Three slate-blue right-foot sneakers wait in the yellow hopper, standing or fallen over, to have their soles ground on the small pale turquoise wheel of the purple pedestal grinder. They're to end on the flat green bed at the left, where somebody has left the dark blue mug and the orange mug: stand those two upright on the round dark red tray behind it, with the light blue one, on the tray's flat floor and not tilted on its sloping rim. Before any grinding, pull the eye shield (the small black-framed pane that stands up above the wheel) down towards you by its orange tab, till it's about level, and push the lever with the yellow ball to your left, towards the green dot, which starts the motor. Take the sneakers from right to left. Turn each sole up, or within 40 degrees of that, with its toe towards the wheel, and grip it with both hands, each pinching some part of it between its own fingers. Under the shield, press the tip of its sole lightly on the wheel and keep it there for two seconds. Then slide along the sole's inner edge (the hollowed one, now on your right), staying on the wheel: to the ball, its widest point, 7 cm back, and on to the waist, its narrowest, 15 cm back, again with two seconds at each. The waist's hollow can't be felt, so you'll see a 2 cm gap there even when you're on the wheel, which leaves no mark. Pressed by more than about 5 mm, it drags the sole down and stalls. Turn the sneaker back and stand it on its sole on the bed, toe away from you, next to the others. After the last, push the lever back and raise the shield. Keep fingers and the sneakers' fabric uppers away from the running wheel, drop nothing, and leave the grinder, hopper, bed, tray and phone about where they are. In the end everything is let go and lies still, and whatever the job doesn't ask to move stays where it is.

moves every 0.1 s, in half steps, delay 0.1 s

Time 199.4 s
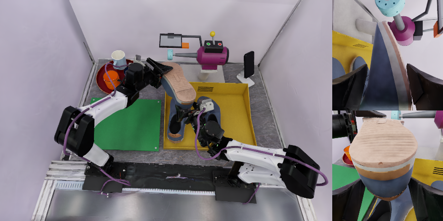C560 R523667363466491594593515535074 L504662400560519578528404502070

R495488519 L504492519
R497490518 L507492517
R498490515 L506492518
R497490518 L507492517
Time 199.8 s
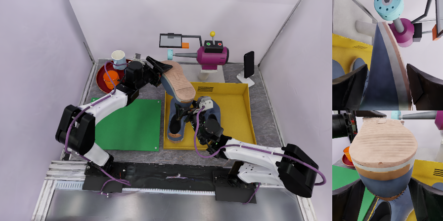C560 R522667364466491594592515535074 L504661402560519578528404502070

R497490518 L506492518
R496490516 L505494513
R495492512 L504494511
R497492511 L506494510
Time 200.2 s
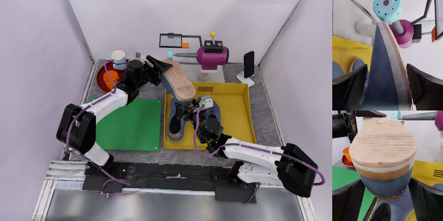C560 R522666365466491594592515535074 L504661403560519578528404502070

R496492509 L506494510
R496492509 L505496509
R497494506 L503498505
R500498504
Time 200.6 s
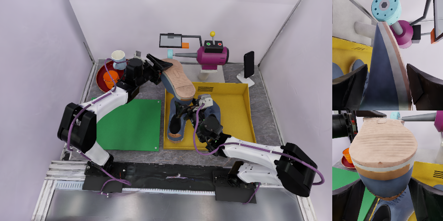C560 R522665366467491594593515534074 L504660404561519577528404502070

R502500503
R504500502
hold
R504498502
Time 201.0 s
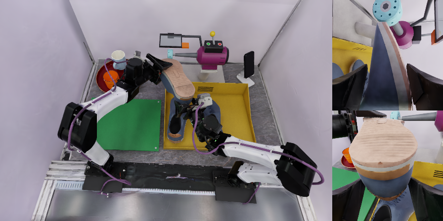C560 R522665367467492594593515534074 L504661405561519577528404502070

R504498502
R504498502 L502496499
R504498502 L502496499
R504498502 L502496499
